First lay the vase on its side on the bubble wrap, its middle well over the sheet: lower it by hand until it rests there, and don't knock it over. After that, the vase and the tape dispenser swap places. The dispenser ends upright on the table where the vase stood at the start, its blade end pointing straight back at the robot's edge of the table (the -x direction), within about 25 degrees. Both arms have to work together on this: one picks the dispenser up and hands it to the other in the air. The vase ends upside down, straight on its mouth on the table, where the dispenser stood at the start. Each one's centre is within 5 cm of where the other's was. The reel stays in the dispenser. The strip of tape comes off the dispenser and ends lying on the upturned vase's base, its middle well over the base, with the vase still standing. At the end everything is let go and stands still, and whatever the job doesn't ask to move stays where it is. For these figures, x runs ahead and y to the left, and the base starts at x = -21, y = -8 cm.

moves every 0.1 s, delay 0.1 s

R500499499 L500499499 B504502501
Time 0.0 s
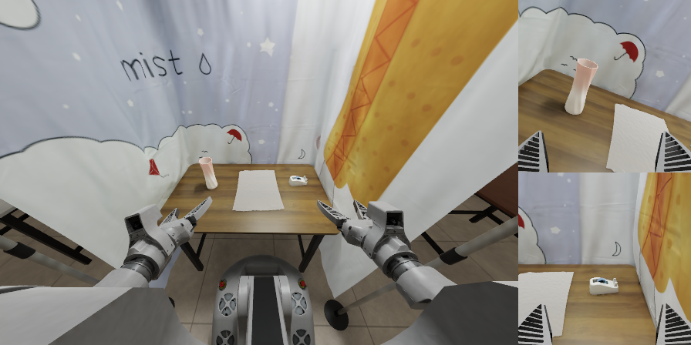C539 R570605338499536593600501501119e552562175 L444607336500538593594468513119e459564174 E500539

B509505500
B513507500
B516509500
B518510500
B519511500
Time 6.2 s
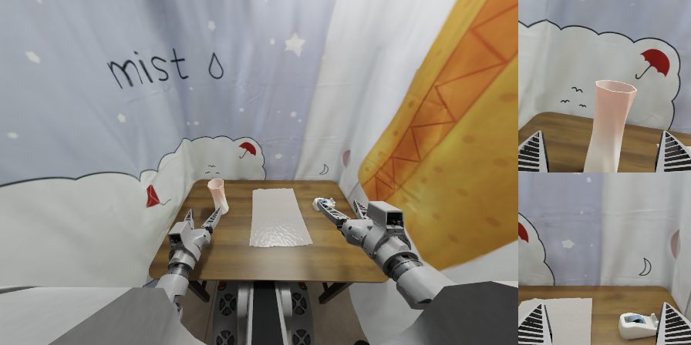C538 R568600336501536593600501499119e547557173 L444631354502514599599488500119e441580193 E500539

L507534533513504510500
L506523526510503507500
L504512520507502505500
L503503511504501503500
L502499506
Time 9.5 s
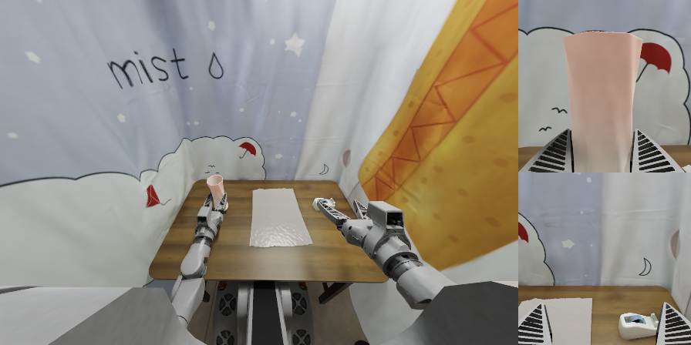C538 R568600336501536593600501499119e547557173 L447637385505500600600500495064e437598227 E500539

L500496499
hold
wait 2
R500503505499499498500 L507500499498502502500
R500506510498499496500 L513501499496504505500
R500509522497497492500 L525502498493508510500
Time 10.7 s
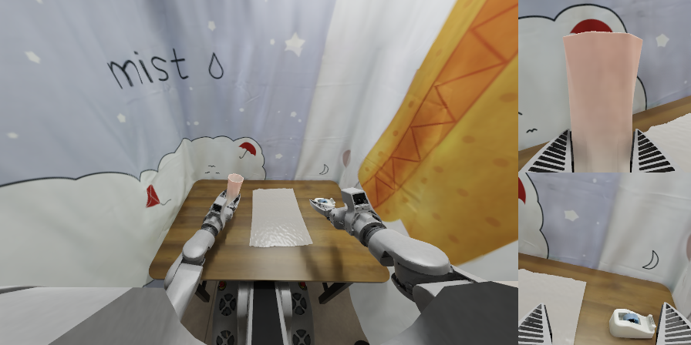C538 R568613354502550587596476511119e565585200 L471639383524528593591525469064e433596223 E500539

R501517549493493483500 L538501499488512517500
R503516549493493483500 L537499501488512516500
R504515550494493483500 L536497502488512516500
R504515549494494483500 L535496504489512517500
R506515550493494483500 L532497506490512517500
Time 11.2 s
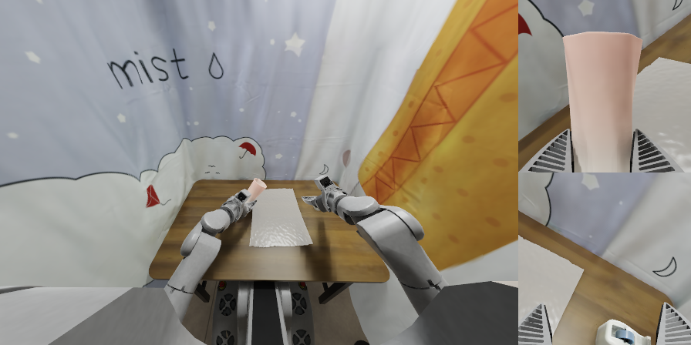C538 R567626376507561579584453528119e579597236 L493643379532557576570539441064e430597241 E500539

R503517548492494483500 L528497507490511517500
R497522550490493483500e482500565 L522502508489511517500
R497523555490492482500e491493570 L518505510489511517500
R504512547492492485500 L514506513490511517500
R507507535492492488500 L514505514491511517500
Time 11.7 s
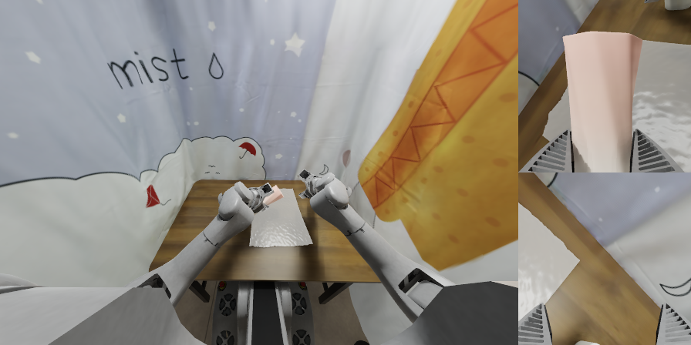C538 R567638395515570570565440547119e578596262 L509649376527580553542540418063e432590278 E500539

R513502520491490491500 L514505514491511517500e525463567
R514499508489489495500e520485523 L516504513490511517500e533459560
R516500499488488496500e523484517 L521505511490512517500
R514501495487488497500 L522503512490512516500
R516500493487487497500 L521505510491511514500
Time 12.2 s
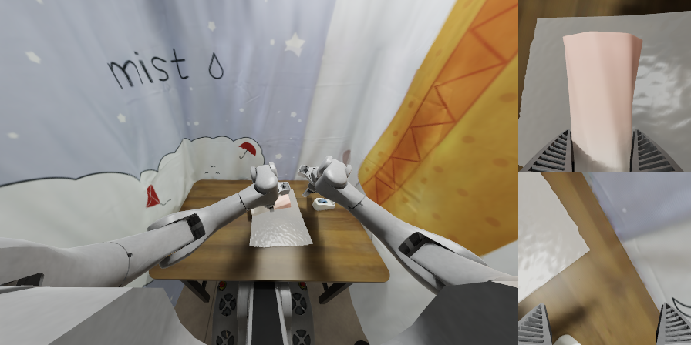C538 R571641397508583555549448570119e588587276 L518657377509595530511529405063e447572305 E500539

R516499493487487497500 L520506508493509512500
R516500492487488498500 L514508505496506507500e534468515
R516500493487488498500e526470520 L509508504498503503500e519479509
R515501493486487498496e524467522 L499503510
R522494497488488497500 L501504504
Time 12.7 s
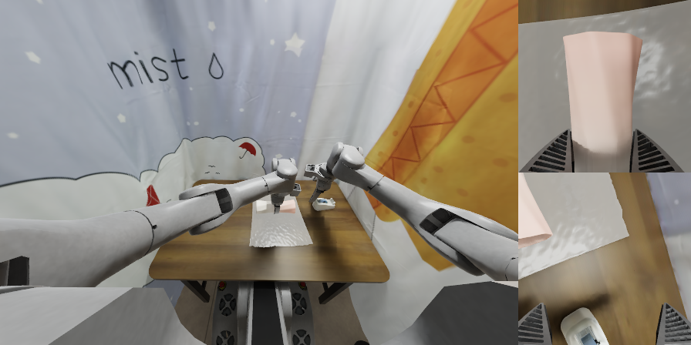C538 R576645391500594533529468590117e600575284 L523662378499597522500522403063e462559313 E500539

R519495497488488498500 L502502501
R516498494487488498500 Le498493505
R519493498488488498500 L501500499500500499528e498491506
R519489502489488498500 L498498501500500500528
R518489502489488498500 L497497504500500500517
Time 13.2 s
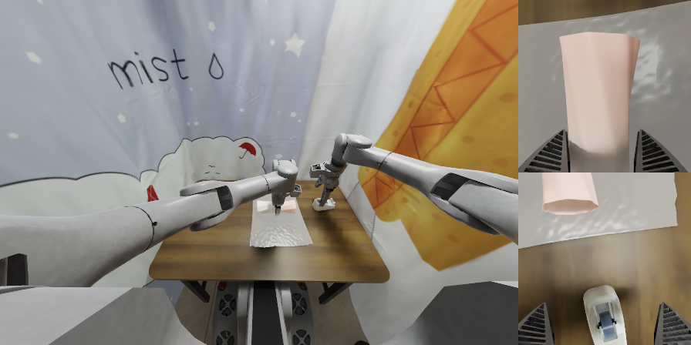C538 R583648383498600507507493600115e605559296 L523663378500597522499522403087e463557314 E500539

R515488503489488499500 L499498503
R511487505491489499500 L500493501
R508487507492490499500 L500487500
R504490506495493500495 L500475500502499496500
R501489509498495500495 L499467501504498493500e465492510
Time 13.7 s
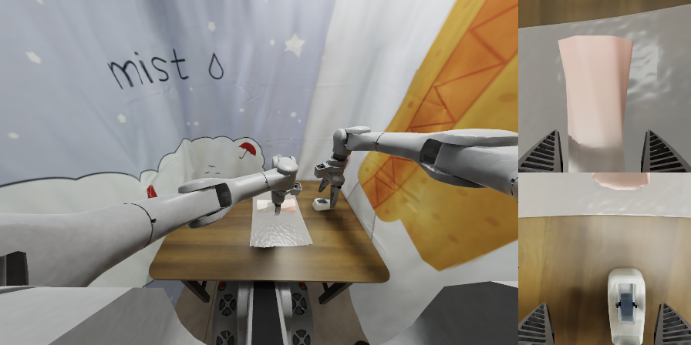C538 R590647381500599488490512599112e601545307 L524657378503597523500523403089e458556315 E500539

R500496503498497500500 L497467502506497489500e455497507
R499496503 L495467506508496487500
R498497502e501490502 L494478502505497490500
Re503489502 L495492495502498494500
R499495506 L497497497
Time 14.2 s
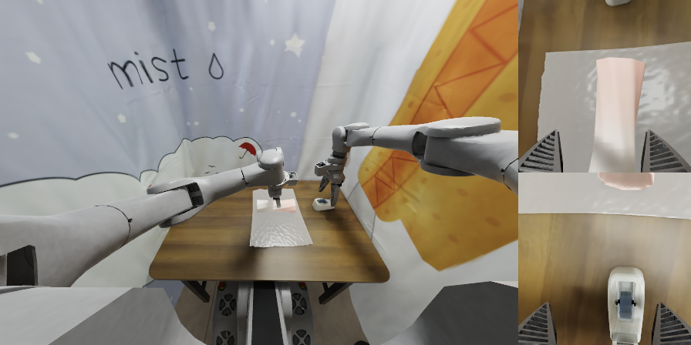C538 R590647380500599486488514598110e598542311 L524643380518593532509531405089e443558316 E500539

R499496505 L498501497
L498502498
L499502499
L499502499
L499501498
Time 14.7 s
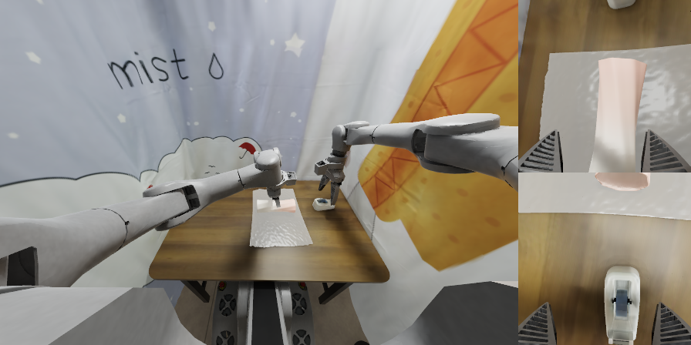C538 R590646381501599486487514598110e598540311 L524643380519593533510532406089e441559315 E500539

L499501498
hold
hold
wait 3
R498508503503501500500
R495516507506501500500
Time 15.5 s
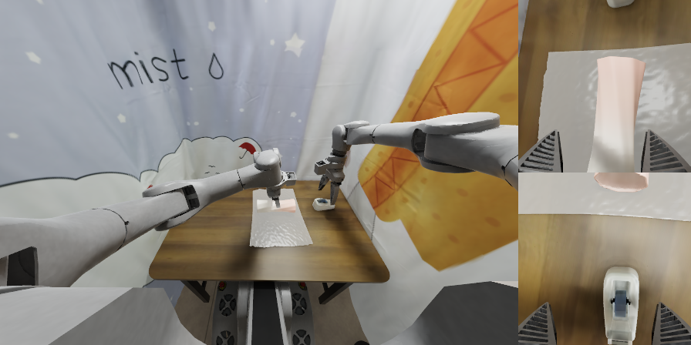C538 R589647383500599489487511599110e598541311 L523644379519593532510531405089e441559315 E500539

R497527506507501499486
R499535504506501499486
R500530501504501499495
R501530498501501499492
R501534497500500499492
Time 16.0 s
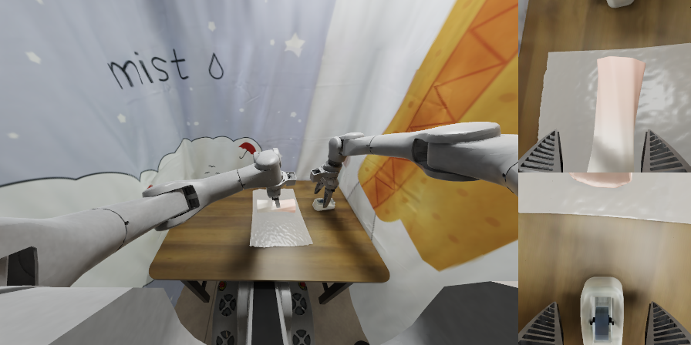C538 R587660386500600498489502599091e599545309 L523644379519593532510531405089e441559315 E500539

R500527497500499500492e489512502
R499517497
R499506500500500500460
R498502500500500500460
R499501499500500500460
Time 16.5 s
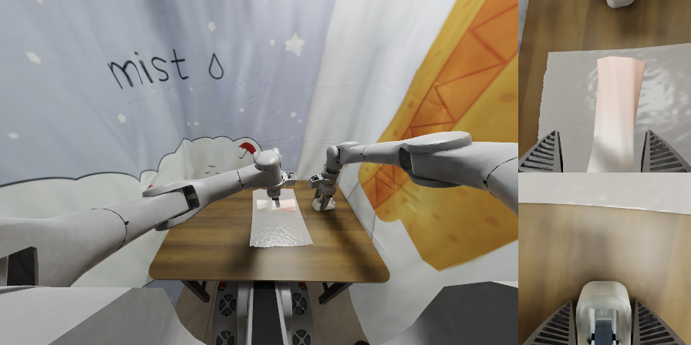C538 R588667385501600498488502599061e596549309 L523644379519593532510531405089e441559315 E500539

R499501499500500500460
R499501499500500500460
R499501499500500500460
R499486499
R500471499
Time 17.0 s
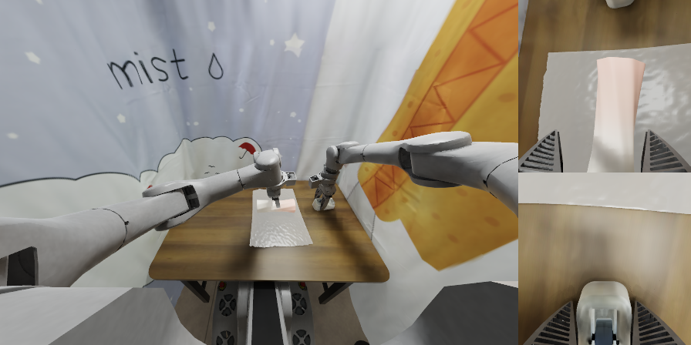C538 R586666385500600498488502599061e597547309 L523644379519593532510531405089e441559315 E500539

R503461501
R504460502
R504475502
R504490502
R504499499
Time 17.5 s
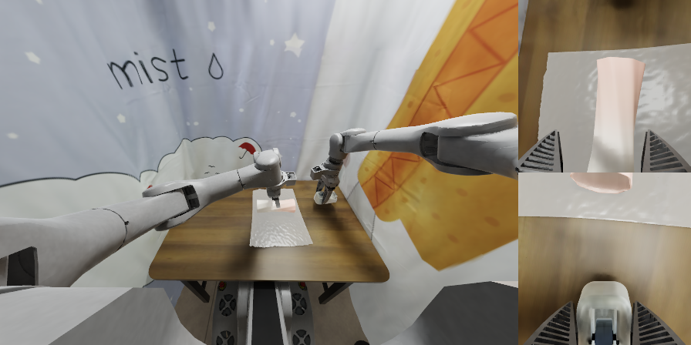C538 R586653386500600498488502599061e603539308 L523644379519593532510531405089e441559315 E500539

R503500499
R503499499
R502499500
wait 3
R495498501500503500490 L497499500500499498500
R490496502501507501490 L494497499501498496500
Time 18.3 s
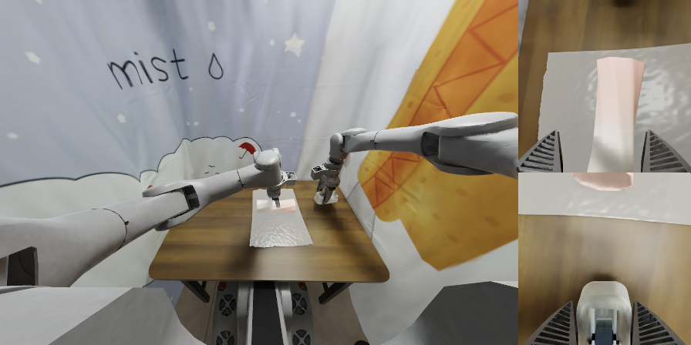C538 R588653385501600498490502599061e602539309 L523643379520592533510531406089e438561313 E500539

R474491505502513502490 L486494497501496493500
R465488508502518503490 L479493495502493490500
R460486510502521503490 L473493494502492487500
R458486510503522502490 L472495490501492486500
R458486508503523502490 L472496489501492487500
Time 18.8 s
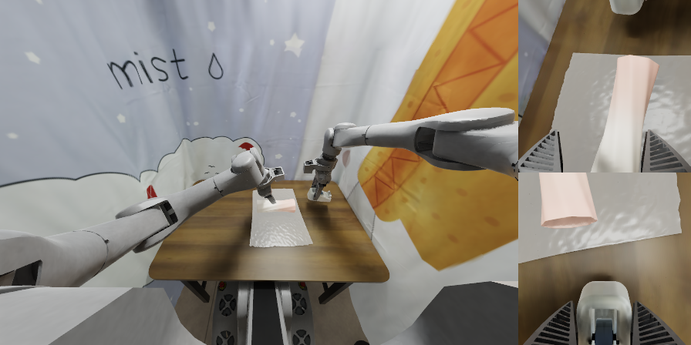C538 R572647390497600502522498598061e598538312 L513636380533585540528532409089e424570302 E500539

R458486506502522502490 L474497488502492487500
R460489505502522502490 L475496488502492486505
R460491505502522503490 L476498486501493486505
R464496502500522503490 L476497487501493486500
R467501500499522503490 L477496487501493486500
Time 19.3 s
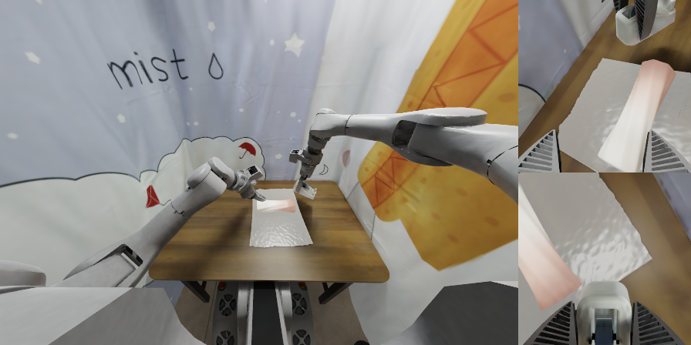C538 R553639395495599510559495580061e587540317 L499629379546573551549527417093e412583277 E500539

R470504498499521503490 L482498488501493488500
R473506495499519503490 L488499489501493490500e508519454
R476507495499518502490 L495499492501493492500e514517465
R478500503500518502490e481492507 L499500495500493493500
R477496507501519502490 L501501499500492495500
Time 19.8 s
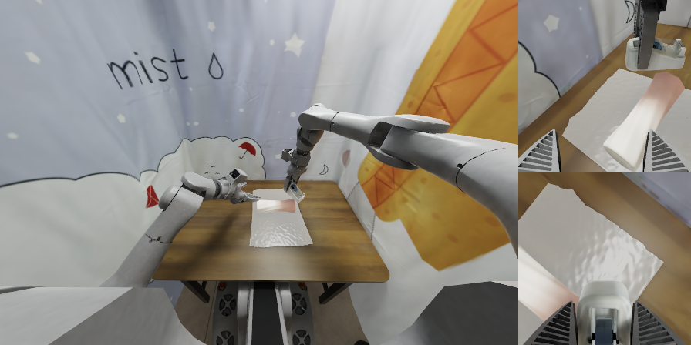C538 R541640395494599511583500555061e575544320 L492627376550564559563519425093e413591258 E500539

R477496507501517502490 L503501500501491496500
R477501501500516503490 L505502500500491497500
R477504499500517503490 L506503500500491497500
R475505500500519503490 L506503501500490497500
R473505501499520503490e496509497 L507504501499490497500
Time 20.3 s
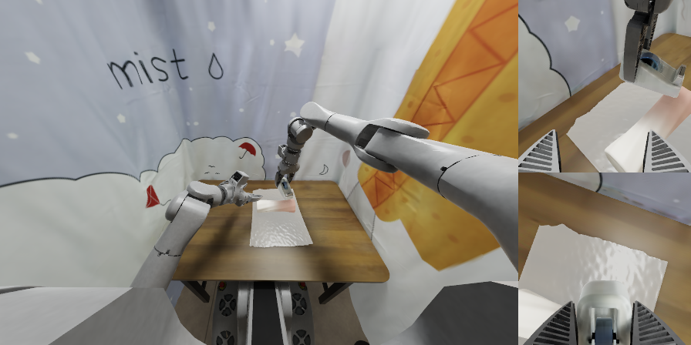C538 R531638399494599516597502526061e568546320 L494627377543560567576517437093e424596251 E500539

R471504501500521504490e501507497 L508503501499489496500
R473495510502523503490 L507502502500488496500e538509485
R471498505501524504490 L508504501500488496500
R473497508501524503490 L510505501500489496500
R474489515503523504490 L509504501500489497500
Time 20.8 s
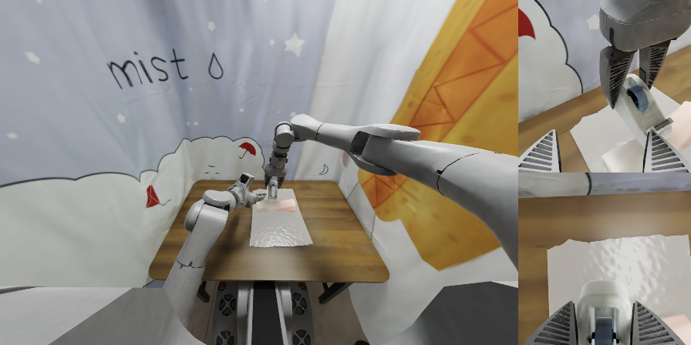C538 R517641399495598517599508486061e568547320 L498629379532558575587512453093e439599246 E500539

R473490512503521503490 L508503501500490497500
R478494505501515502490 L506503501499493497500
R484494505501510502490 L504503501499495498500
R492496502501505501490 L501502500e512499495
R497499499 L501502499
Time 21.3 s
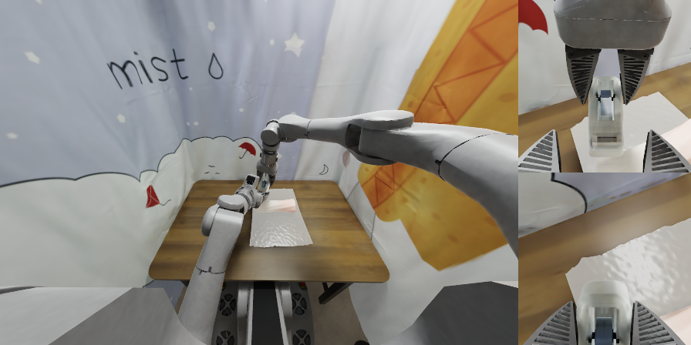C538 R508638403496598521593512464061e567542321 L500629380525557578593509464093e450600242 E500539

R498499498
hold
hold
hold
L502505505
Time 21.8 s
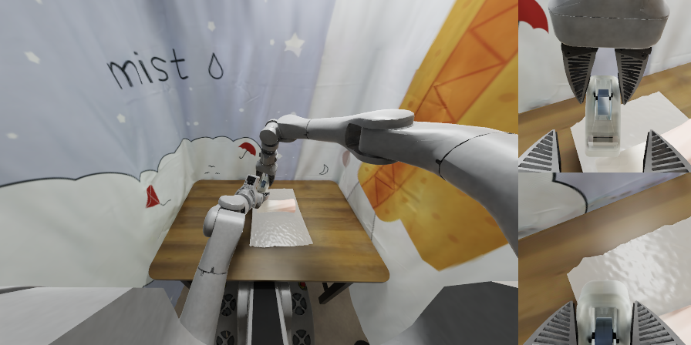C538 R508638402496598521593512464061e567541321 L500629379525557578593508464093e451600242 E500539

L503509511
L506515523501501501494
L510520533502501501494
L510518532501500500493
L509514528e497499525
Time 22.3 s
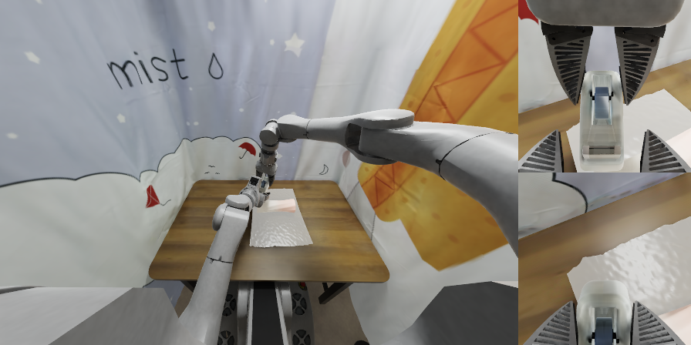C538 R508638402496598521592512464061e567541321 L504639389525558578592510463085e452600247 E500539

L506507519e493499519
L500503513
L500500507501500501460
L500498503501500500460
L500497502501500500460
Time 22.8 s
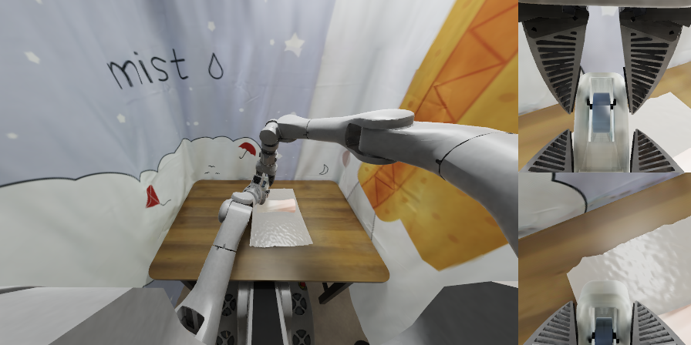C538 R508638402496598521592512464061e567541321 L505642394525557578592510463061e452599253 E500539

L500498502501501500460
L500498502501501500460
L501498501500500500460
L501498501
hold
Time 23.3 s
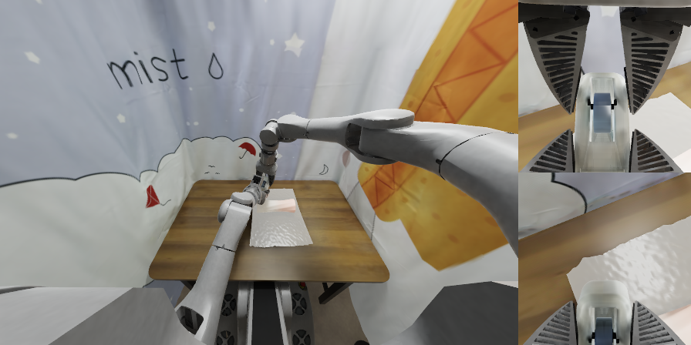C538 R508638402496598521592512463061e567541321 L505642394525557578592510463061e451599253 E500539

hold
hold
R499501500500500500540
R499500500500500500540
R500500500500500500535
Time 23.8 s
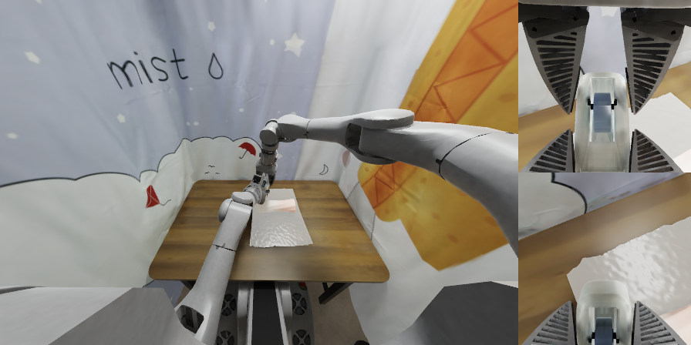C538 R508638402496598521592512464091e567541322 L505641395525557578592510463061e451599254 E500539

R500500499500500500509
R500492501500498500500 Le492500502
R501483503500496500500 Le491500502
R504473504500490499500 L488500499499499500490
R506467503500486498500 L481499498498497499490
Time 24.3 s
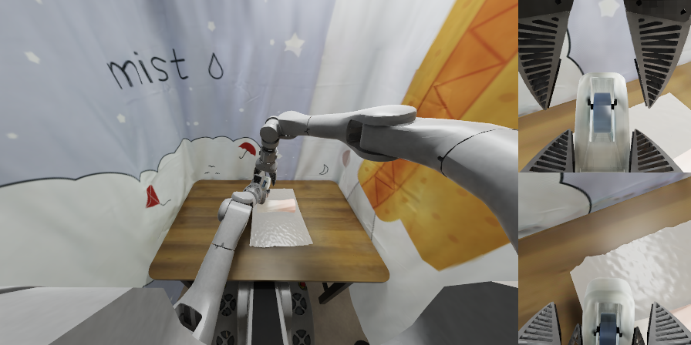C538 R508633402494598520595511471100e567538322 L504641395525557578592510463061e449599254 E500539

R507478498501481497500 L462501495496493499490
R507491493501478496500 L450503491494491498490
R509501489501477494500 L443508488493491498490
R509503488501477494500 L444513485493492498490
R507504487501476494500e503485502 L446521482494493499490
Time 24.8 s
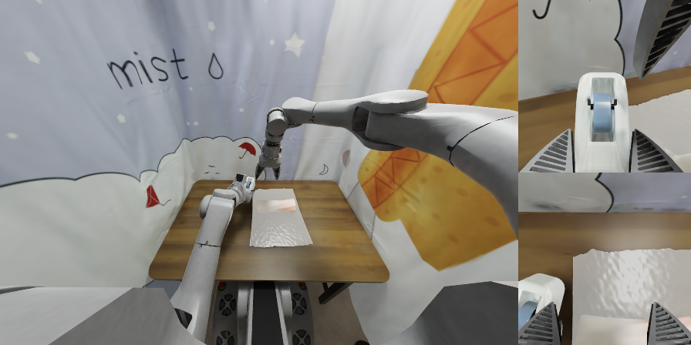C538 R511629398494598519600504508100e568532323 L479643392515564575597505476061e446600251 E500539

R508504486501476494500e504485502 L449526479495494499490
R506500488501476495505 L449529478495494499490
R506503487501476495505 L449528479496494499490
R509505487501477494500 L459531483497496499490
R508505486501477494500 L467536485497497499490
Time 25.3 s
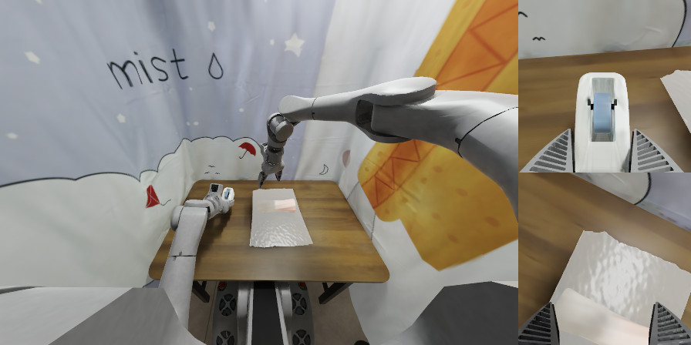C538 R514632391496598518587494549104e570528324 L452657383508569572599502488061e440600243 E500539

R508505486501477494500 L483534490498498499490
R508505485500476494500 L494530495
R508504486500477494500 L502519498
R507504486501477495500 L500510499
R507504487501476495500e511481499 L501503500
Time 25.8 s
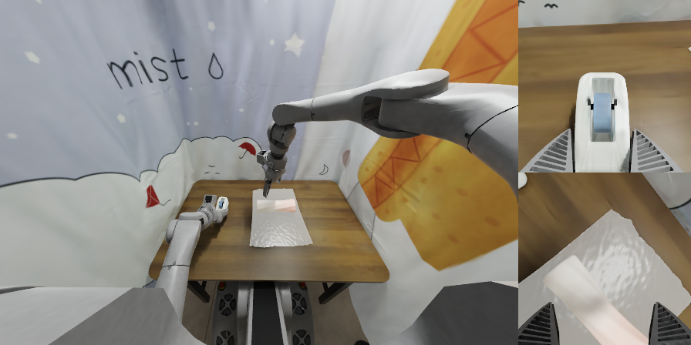C538 R518635384499598518558486580104e573524324 L447668380507571570599501489061e438600239 E500539

R506504487501476495500e510479499
R502500491502477496505 L500501500500500499525
R502502489502476496505 L500501500500500499525
R504502489502477495500 L501501500500500500523
R503502489501478496500
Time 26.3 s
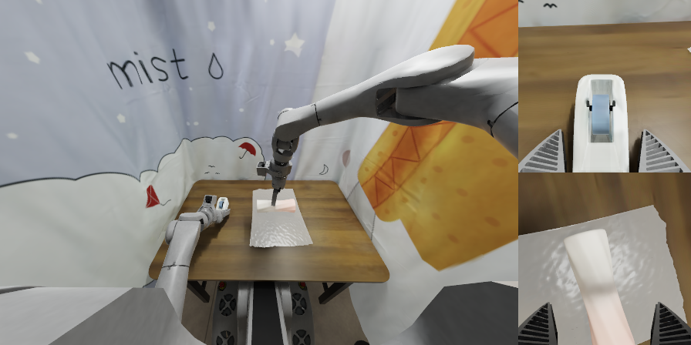C538 R522638377501598519518481597108e578517323 L447669381507570571599501489084e438599238 E500539

R501501492501484497500 L501494494
R500500495501489498500 L500487489
R499499499501494499500 L500471480505500499500
R498499500 L498458475510500498500
R498499501 L498465478510500498500
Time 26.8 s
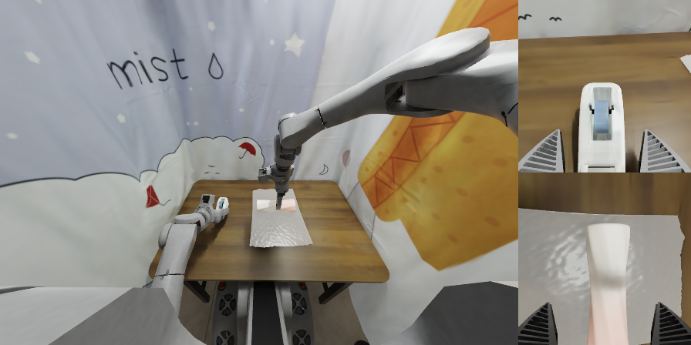C538 R523639374501598520501480598108e579513322 L446657375508565576599501489084e438598231 E500539

R498499502 L499476484509500498500
R498499502 L500488491505500499500
R499499502 L500497495
hold
hold
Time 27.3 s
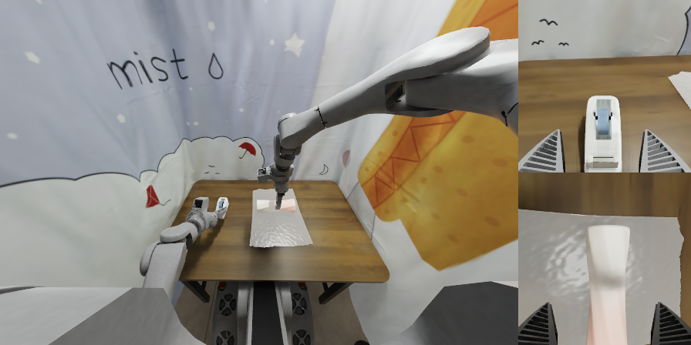C538 R522639374501598520501480598108e579514322 L446651371509559581599500489084e439596219 E500539

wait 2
R501510503 L501503502500500500494
R502520506499500501500 L502507505500500500494
R502531506499501501494 L502509506500500500488
R501536507499501501494 L501509507500500500488
R500535505499500500495 L501508506500499500488
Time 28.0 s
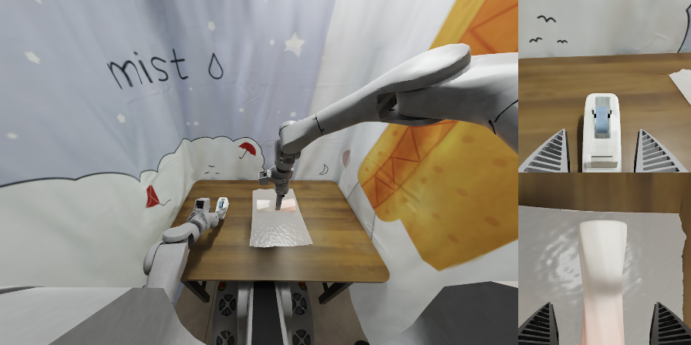C538 R523648379500598520502480598101e578520323 L446655372509559580599500489066e439596221 E500539

R499536503499500500488 L500508506500499500488
R498538503499500500494e493534498 L501508505500500500488e495501505
R499528501499500500496e496527498 L500505504500500500488e493500503
R499519496499500500495 L499503503500500500488
R498513499500500500494 L500503503500500500488
